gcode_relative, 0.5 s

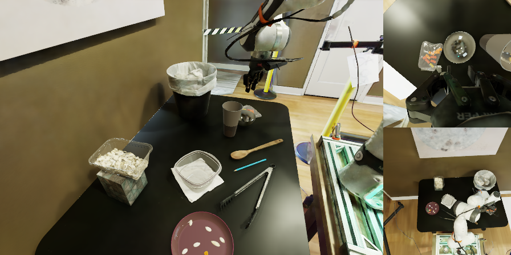R 436 -368 209, 9 -4 -100, 52 86 2, 42. Camera 364 560 628, 33 -73 -60, -92 -39 -3

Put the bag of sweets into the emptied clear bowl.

G91 G1 X-23.2 Y-69.0 Z-66.6 A1.7 B3.7 C-13.6 S41.9
